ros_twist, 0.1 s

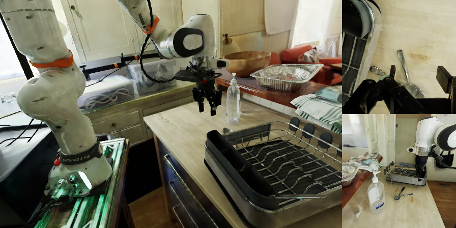R 466 108 181, 0 -10 -100, -46 88 -9, 63. Camera 284 -546 509, 5 90 -43, 99 -11 -11

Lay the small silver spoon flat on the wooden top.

twist: {linear: {x: 0.090, y: 0.033, z: -0.108}, angular: {x: 0.12, y: 0.02, z: 0.40}}
gripper: {position: 0.058}
